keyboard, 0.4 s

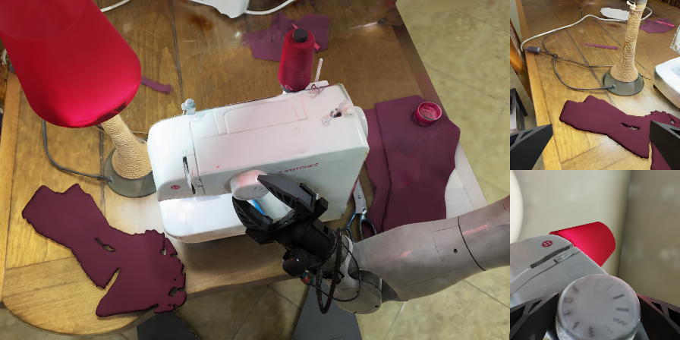R -5 554 229, -73 -53 42, 64 -75 16, 61. L -430 523 78, 19 57 80, 97 -1 -22, 90. Camera 796, 0 91 42, 100 0 0

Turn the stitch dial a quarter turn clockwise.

R> k3 e1 j16 x17
